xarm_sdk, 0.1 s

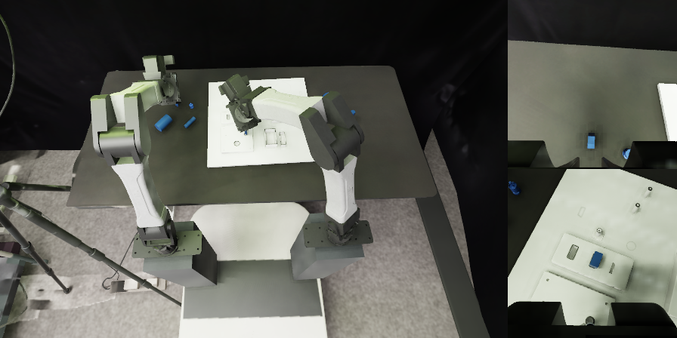R 367 5 53, 52 15 -84, 36 -93 5, 9. L 504 259 54, 70 3 -71, 4 -100 1, 25. Camera -192 2 830, 46 -2 -89, -6 -100 -1
right.set_servo_cartesian([366.6, 4.9, 52.5, 176.6, -32.4, 22.9])
right.set_gripper_position(108)
left.set_servo_cartesian([504.4, 258.8, 54.5, 179.4, -44.7, 3.0])
left.set_gripper_position(287)

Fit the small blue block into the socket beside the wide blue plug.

right.set_servo_cartesian([367.6, 5.8, 50.3, 176.8, -32.6, 22.9])
right.set_gripper_position(0)
left.set_servo_cartesian([519.3, 259.5, 39.1, 179.5, -44.8, 0.5])
left.set_gripper_position(274)
